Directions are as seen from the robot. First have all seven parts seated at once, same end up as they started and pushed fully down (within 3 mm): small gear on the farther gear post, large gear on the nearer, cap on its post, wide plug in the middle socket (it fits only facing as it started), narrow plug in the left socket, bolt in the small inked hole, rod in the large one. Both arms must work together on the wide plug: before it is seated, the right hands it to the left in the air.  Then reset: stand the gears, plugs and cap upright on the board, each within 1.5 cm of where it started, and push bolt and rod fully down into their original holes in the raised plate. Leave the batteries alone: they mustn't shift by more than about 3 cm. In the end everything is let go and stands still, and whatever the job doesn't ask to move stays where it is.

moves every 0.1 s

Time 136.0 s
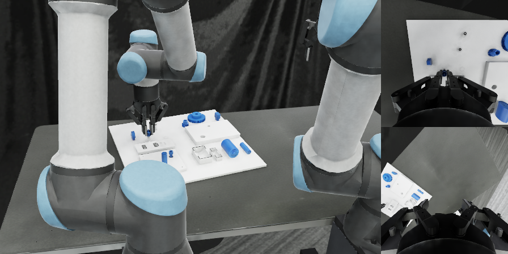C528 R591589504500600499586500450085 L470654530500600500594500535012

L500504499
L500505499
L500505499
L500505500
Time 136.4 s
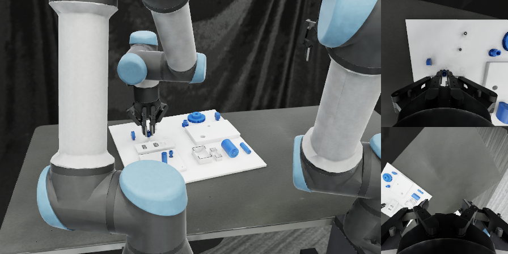C528 R591589504500600499586500450085 L470654530500600500594500535012

L500504499
L500504499
L500503500
L500502500
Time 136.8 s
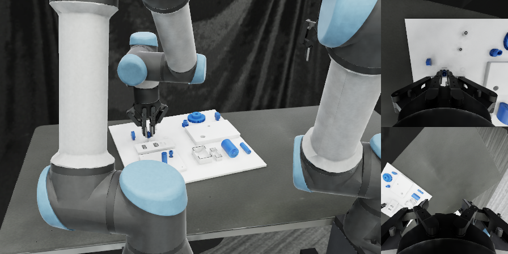C528 R591589504500600499586500450085 L470655530500600500594500535012

hold
hold
hold
L500501500500500500514
L500501500500500500514
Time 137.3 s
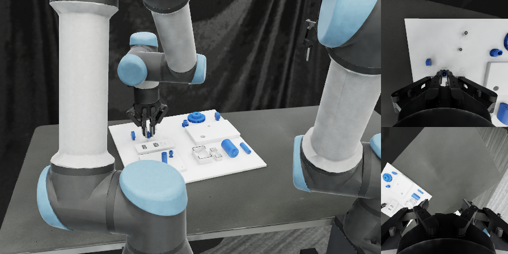C528 R591589504500600499586500450085 L470655530500600500594500535016

L500500500500500500514
L500500500500500500507
hold
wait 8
L500494500
